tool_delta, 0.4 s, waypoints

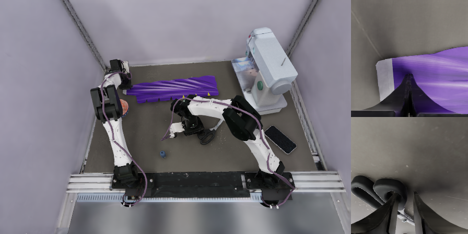R 36 915 427, 4 99 -11, -32 12 94, 22. L -373 912 743, 0 82 57, 100 -2 3, 0. Camera 932, -8 87 49, 100 10 0

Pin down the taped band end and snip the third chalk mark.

R499500501501502509478 L494493502503498499500
